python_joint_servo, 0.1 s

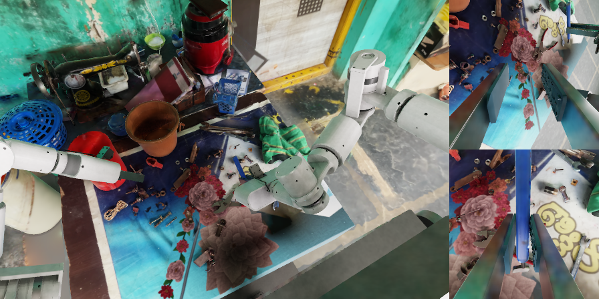R joints -17 93 -5 -111 35 102 109, 371 -124 121, 61 8 -79, 3 -100 -8, 13. L joints -142 -84 121 -86 -68 103 -10, 468 161 239, -10 -60 -79, -68 -54 50, 34. Camera 92 96 893, 45 -24 -86, -46 -89 0
right.servo_j([-0.302, 1.628, -0.096, -1.935, 0.612, 1.781, 1.906])
right.gripper.move(0.013)
left.servo_j([-2.474, -1.472, 2.118, -1.509, -1.186, 1.803, -0.168])
left.gripper.move(0.034)

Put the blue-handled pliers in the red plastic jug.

right.servo_j([-0.286, 1.704, -0.193, -1.885, 0.431, 1.672, 1.845])
right.gripper.move(0.000)
left.servo_j([-2.462, -1.564, 2.100, -1.393, -1.180, 1.695, -0.085])
left.gripper.move(0.032)
